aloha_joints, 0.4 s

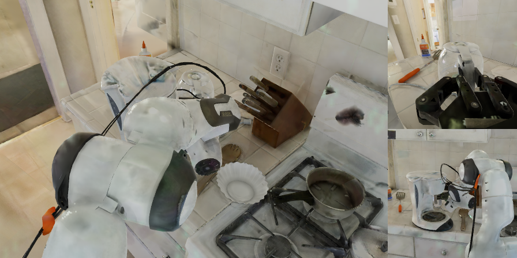R joints 5 30 10 -101 141 143 28, 784 254 112, 79 59 -14, 59 -80 -5, 26. Camera 18 -226 816, 62 40 -68, 55 -84 0
[0.092, 0.518, 0.167, -1.764, 2.465, 2.501, 0.483, 0.29]

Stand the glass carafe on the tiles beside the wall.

[0.102, 0.555, 0.160, -1.709, 2.454, 2.509, 0.448, 0.00]
